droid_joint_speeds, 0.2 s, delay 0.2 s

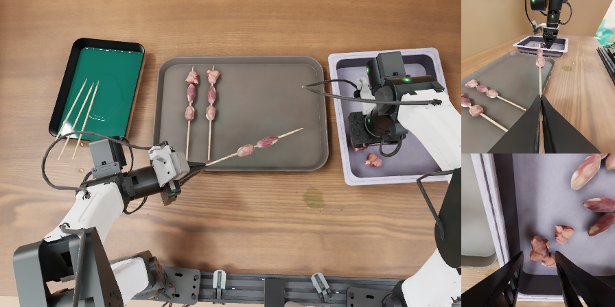R joints 12 110 75 -52 0 0, 351 -177 54, 5 1 -100, 20 -98 0, 47. L joints 21 78 22 -16 69 71, 236 171 103, 43 -84 -33, -89 -46 0, 3. Camera 32 53 880, 29 7 -95, 11 -99 -4

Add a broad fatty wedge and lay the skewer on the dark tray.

[0.00, 0.03, 0.02, -0.02, 0.00, 0.02, 0.50, 0.00, 0.00, 0.00, 0.00, 0.00, 0.00, 1.00]
